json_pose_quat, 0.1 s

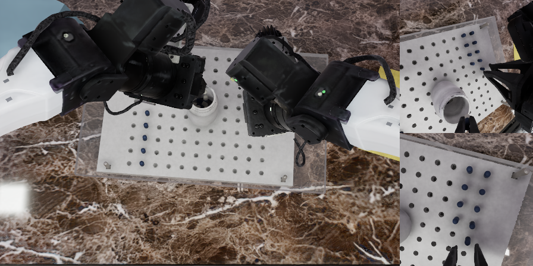R 271 -96 69, 34 14 -93, 18 -98 -8, 17. L 273 7 145, 15 -53 -83, -35 -82 46, 5. Camera 0 -4 875, 27 1 -96, 0 -100 -1
{"right": {"position": [0.271, -0.096, 0.069], "rotation": [0.057, -0.979, -0.081, -0.177], "gripper": 0.017}, "left": {"position": [0.273, 0.007, 0.145], "rotation": [0.262, 0.945, -0.153, 0.119], "gripper": 0.005}}

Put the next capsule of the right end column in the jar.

{"right": {"position": [0.270, -0.097, 0.053], "rotation": [0.045, -0.982, -0.083, -0.163], "gripper": 0.018}, "left": {"position": [0.272, 0.006, 0.130], "rotation": [0.251, 0.950, -0.152, 0.108], "gripper": 0.001}}
